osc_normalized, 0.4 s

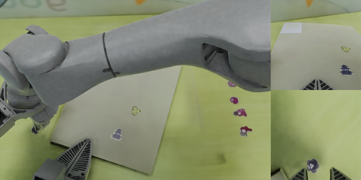R 420 269 52, 18 21 -96, 68 68 27, 31. L 362 147 28, 83 -37 -42, -41 -91 0, 0. Camera 34 55 817, 51 -3 -86, -6 -100 0

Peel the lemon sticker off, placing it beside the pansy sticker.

[0.045, -0.141, 0.035, -0.015, 0.012, 0.012, 0.47, 0.000, 0.000, 0.000, 0.000, 0.000, 0.000, 1.00]
